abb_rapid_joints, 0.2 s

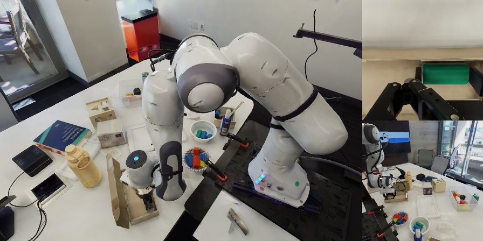R joints 39 51 0 -126 -16 177 -3, 359 331 28, 0 0 -100, -84 54 1, 67. Camera 34 516 904, 42 -55 -72, -80 -61 0
MoveAbsJ [39.0,50.8,0.4,-126.1,-15.9,177.3,-3.3], vmax, fine, tool0;
g_MoveTo 67.0;

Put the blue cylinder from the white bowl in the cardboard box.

MoveAbsJ [37.6,43.2,1.4,-131.4,-16.0,174.8,-3.8], vmax, fine, tool0;
g_MoveTo 67.3;
